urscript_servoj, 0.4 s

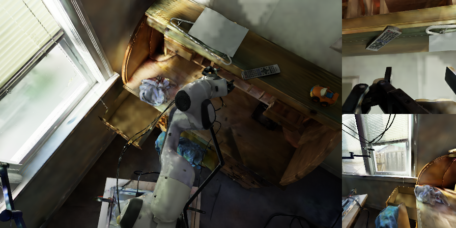R joints 18 -19 -38 -116 -53 148 51, 593 -307 756, 63 -54 -56, 65 76 0, 77. Camera 88 -115 1666, 32 3 -95, 10 -99 0
servoj([0.3201, -0.3283, -0.6654, -2.0186, -0.9255, 2.5918, 0.8906])
rq_move(32)

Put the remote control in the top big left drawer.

servoj([0.2682, -0.2120, -0.6463, -1.8739, -0.8471, 2.5099, 0.8826])
rq_move(33)
